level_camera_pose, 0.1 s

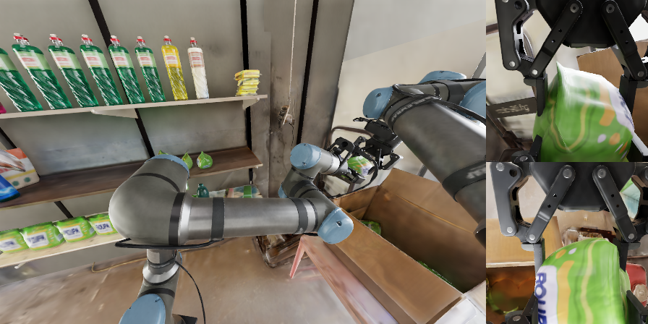R 443 282 479, -35 92 15, -29 -26 92, 75. L 416 296 475, 84 41 36, 29 22 -93, 72. Camera 761, -3 43 90, 100 7 0
R611571370465592515471474592075 L604574369584541536529522407072

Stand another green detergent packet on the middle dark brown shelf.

R611571370465592515471474592088 L604574369584541535529522407033
